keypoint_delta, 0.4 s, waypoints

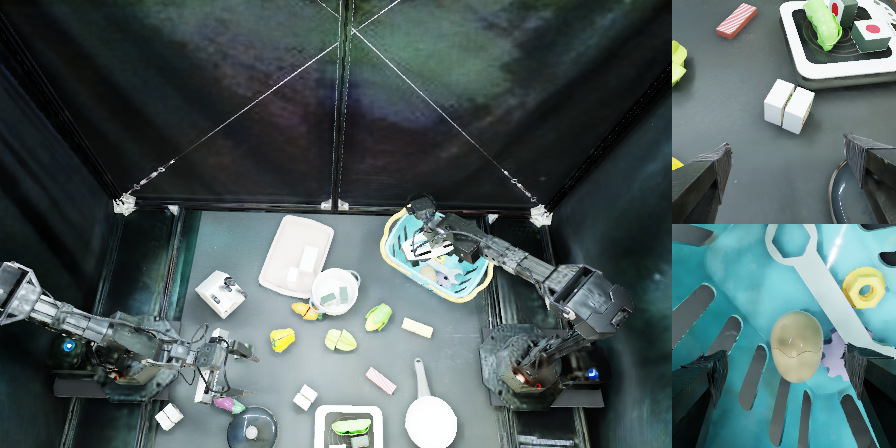R 261 1141 468, -3 99 10, 95 0 32, 60. L -149 1106 173, 89 42 -16, -14 -8 -99, 60. Camera 1237, 3 90 44, 100 -3 0

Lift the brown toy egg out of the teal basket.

R518511501485495489489507474
